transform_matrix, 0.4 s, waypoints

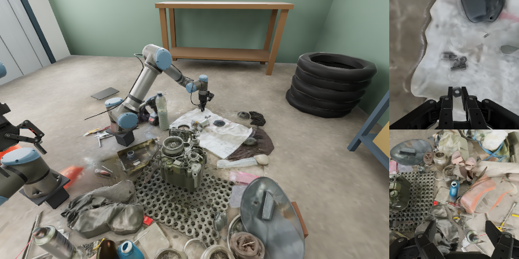R 374 -328 547, 47 1 -88, 0 -100 -1, 87. L 377 858 72, 0 5 -100, -2 -100 -5, 19. Camera 932 -418 926, -35 71 -61, 90 45 0
right matrix: 0.884 -0.004 0.467 0.374 -0.009 -1.000 0.008 -0.328 0.467 -0.011 -0.884 0.547; gripper: 0.087
left matrix: 1.000 -0.016 0.000 0.377 -0.016 -0.999 0.048 0.858 -0.001 -0.048 -0.999 0.072; gripper: 0.019

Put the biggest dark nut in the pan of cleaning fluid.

left matrix: 0.997 -0.072 -0.022 0.349 -0.071 -0.997 0.042 0.758 -0.025 -0.040 -0.999 0.141; gripper: 0.000
